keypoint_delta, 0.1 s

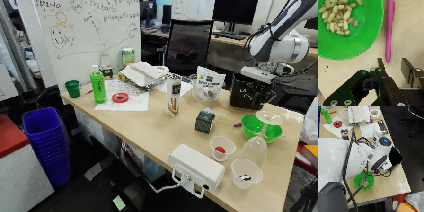R 464 435 716, -3 100 -9, -46 6 88, 33. Camera 527, 1 53 85, 100 -2 0

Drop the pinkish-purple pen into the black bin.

R504537505502500497498500505
